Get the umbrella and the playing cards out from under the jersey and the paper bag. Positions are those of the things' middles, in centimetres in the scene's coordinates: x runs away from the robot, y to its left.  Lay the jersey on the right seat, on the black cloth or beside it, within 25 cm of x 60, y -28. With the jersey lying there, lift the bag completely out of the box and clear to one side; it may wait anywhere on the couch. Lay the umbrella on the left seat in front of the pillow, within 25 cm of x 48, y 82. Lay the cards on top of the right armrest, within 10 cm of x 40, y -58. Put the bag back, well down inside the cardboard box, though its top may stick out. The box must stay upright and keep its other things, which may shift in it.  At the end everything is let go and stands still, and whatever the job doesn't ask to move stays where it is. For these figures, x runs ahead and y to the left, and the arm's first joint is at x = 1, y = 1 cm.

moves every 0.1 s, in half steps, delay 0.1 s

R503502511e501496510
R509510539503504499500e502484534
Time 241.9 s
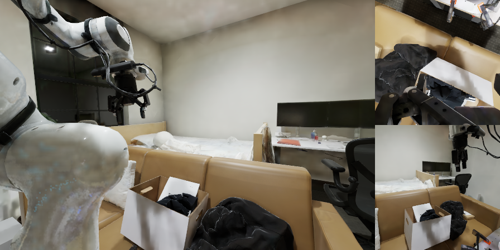C504 R447508384516598485402517509085e426443276

R518524582504510498500e507470572
R532542628506516499500e514458619
R543564670507522500500e526450667
R554586702508526502500e543452705
R559608720509528505500e563464729
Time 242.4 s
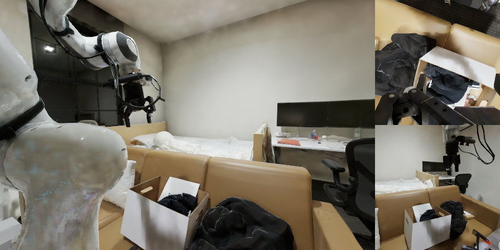C504 R450515401514598490403516516085e428439289

R562628724508530510500e582484736
R558638714509530512500e595506730
R555640696511530516500e602526708
R548628670511528516500e596538679
R540606637510524514500e583542640
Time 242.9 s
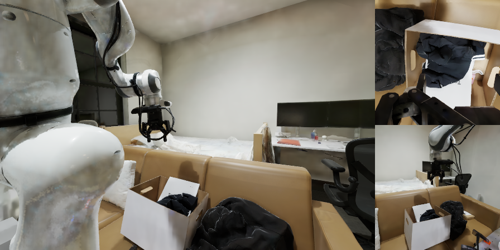C504 R460540436505600496406506534085e441436324

R529570598508518510500e563536595
R517530564504512505500e539524555
R507502537503508502500
R504488524
R502486515
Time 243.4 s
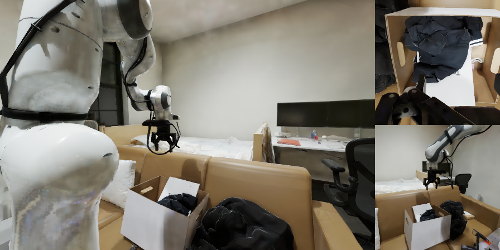C504 R464553450499600499409499542085e451441340

R503488511
R502490508
R504492505
R503496502
R506500499
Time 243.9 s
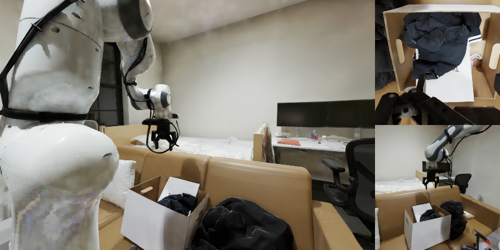C504 R464551452499600501410499543085e451441340

R504500498
hold
hold
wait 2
R503528499
R507552500
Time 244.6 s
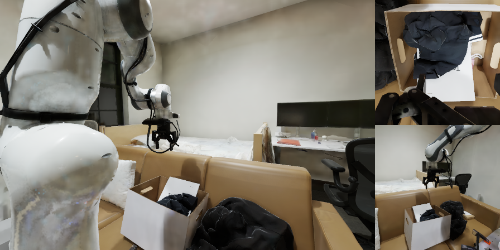C504 R465551452500600500410500544085e451442341

R511580502
R513596506
R513602506
R514604504503498499500
R517602503
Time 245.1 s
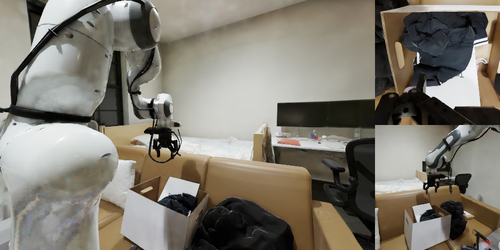C504 R466565452499600498410500543085e455445347

R517600503
R517602503
R515602502
R515602502
R512602503
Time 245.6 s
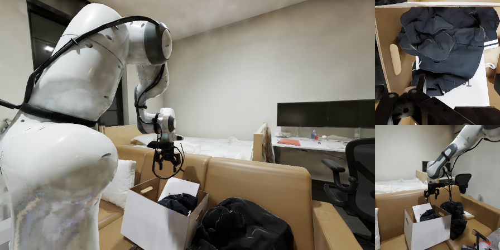C504 R469583452499600498409500542085e461452355

R511602505
R510600506
R509600508
R510600511
R512600512
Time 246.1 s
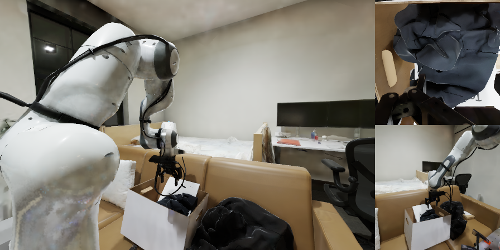C504 R471602451498600498409500543085e465460363

R510602514
R509604512505500496500
R509602512505498496500
R507596511505498496500
R508584514
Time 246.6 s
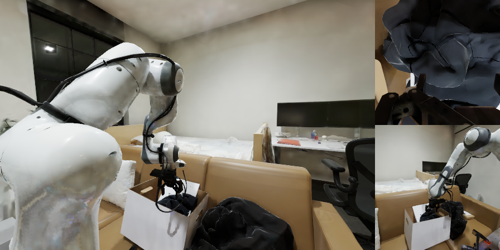C504 R471620451498600498409499542085e468471371

R508572514505500496500
R509558512505500496500
R509546512505500496500
R510530511503500495500
R511524509504498493500
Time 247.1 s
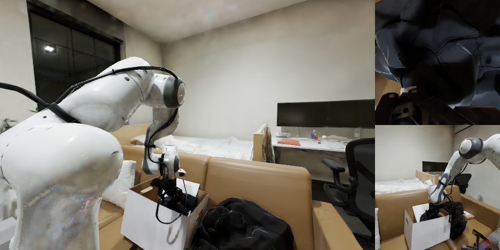C504 R471632452497600498410498543085e469480376

R509522508504498493500
R507522507504498493500
R507522507505500496500
R509524505505500496500
R510526504
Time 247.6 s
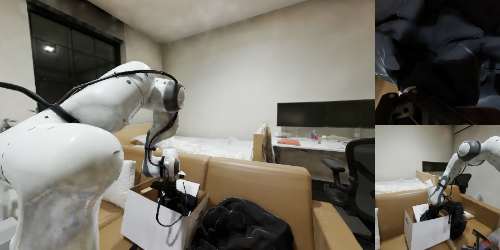C504 R471635452498600498409499543085e469483378

R508522502
R506518501
R504512500
R503510502
R502510501
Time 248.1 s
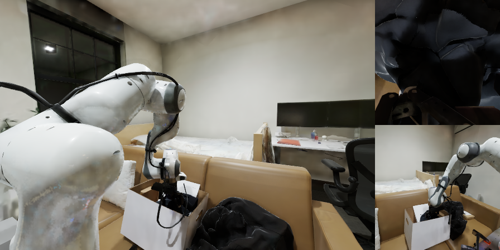C504 R472637453498600499410499543085e469484379

R500506500
R498504499
hold
hold
R497500498
